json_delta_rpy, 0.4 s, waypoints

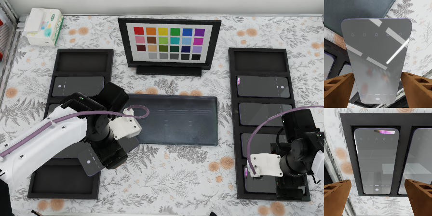R 172 -295 66, -1 0 -100, 100 -2 -1, 88. L 234 165 80, 0 0 -100, -81 -58 0, 75. Camera -6 -3 863, 42 3 -91, 2 -100 -2

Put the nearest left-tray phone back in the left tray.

{"right": {"position": {"x": -0.1, "y": 0.0, "z": 0.0}, "rotation": {"roll": 0.0, "pitch": 0.1, "yaw": 0.1}}, "left": {"position": {"x": -61.1, "y": 114.7, "z": 0.1}, "rotation": {"roll": 0.9, "pitch": -3.5, "yaw": -31.6}, "grip": 0.64}}
